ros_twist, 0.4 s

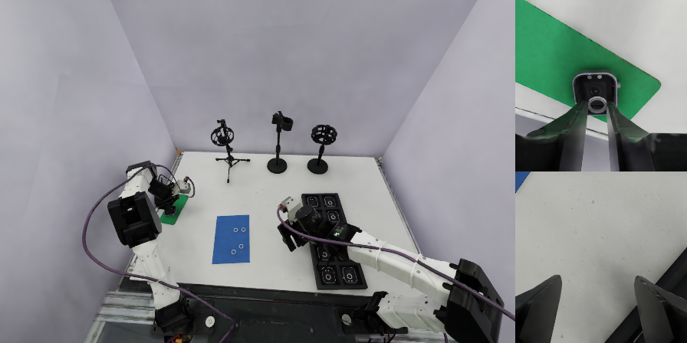R 249 -61 118, 54 44 -72, 63 -78 0, 63. L 418 455 47, 9 -29 -95, -94 -33 1, 16. Camera -77 43 832, 66 2 -75, 0 -100 -3

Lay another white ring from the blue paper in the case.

right_twist: {linear: {x: 0.000, y: 0.000, z: 0.000}, angular: {x: 0.00, y: 0.00, z: 0.00}}
right_gripper: {position: 0.064}
left_twist: {linear: {x: -0.010, y: -0.001, z: -0.033}, angular: {x: -0.01, y: 0.03, z: 0.01}}
left_gripper: {position: 0.011}
